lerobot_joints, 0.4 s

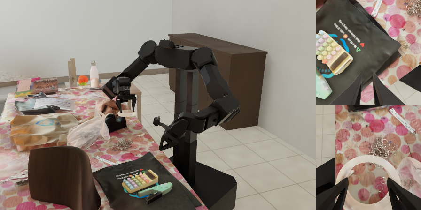R joints -38 31 51 -120 -50 -8 80, 484 -49 160, 31 47 -83, 84 -55 0, 64. L joints 50 -45 -34 55 61 -65 -63, 642 342 137, 28 -50 -82, -88 -48 0, 17. Torso joints 80. Base. Camera 1556 1133 778, -70 -62 -34, -67 75 0
{"right_j1.pos": -38.2, "right_j2.pos": 31.2, "right_j3.pos": 50.5, "right_j4.pos": -120.1, "right_j5.pos": -50.1, "right_j6.pos": -7.7, "right_j7.pos": 80.3, "right_grip.pos": 64, "left_j1.pos": 50.3, "left_j2.pos": -45.3, "left_j3.pos": -34.4, "left_j4.pos": 55.5, "left_j5.pos": 61.3, "left_j6.pos": -65.2, "left_j7.pos": -62.8, "left_grip.pos": 17, "t1.pos": 80.0, "forward.pos": 0.0, "left.pos": 0.0, "turn_left.pos": 0.0}

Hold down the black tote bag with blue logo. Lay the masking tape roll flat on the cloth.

{"right_j1.pos": -43.4, "right_j2.pos": 26.1, "right_j3.pos": 59.1, "right_j4.pos": -113.9, "right_j5.pos": -49.6, "right_j6.pos": -10.3, "right_j7.pos": 78.2, "right_grip.pos": 75, "left_j1.pos": 50.3, "left_j2.pos": -45.3, "left_j3.pos": -34.4, "left_j4.pos": 55.5, "left_j5.pos": 61.3, "left_j6.pos": -65.2, "left_j7.pos": -62.8, "left_grip.pos": 16, "t1.pos": 80.0, "forward.pos": 0.0, "left.pos": 0.0, "turn_left.pos": 0.0}
